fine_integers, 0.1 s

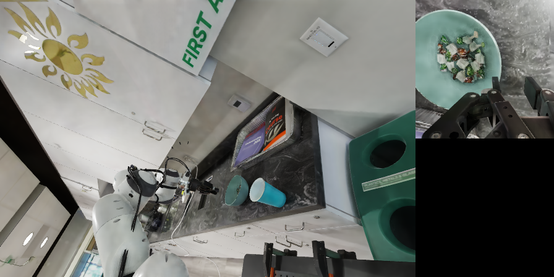R 498 508 325, 1 -21 -98, -6 98 -21, 36. Camera 67 -538 737, 57 80 -21, 24 -40 -88
49849,50788,32482,-971,31217,-3350,3619

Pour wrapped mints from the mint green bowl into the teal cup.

49841,50466,31571,-977,31229,-3298,3562
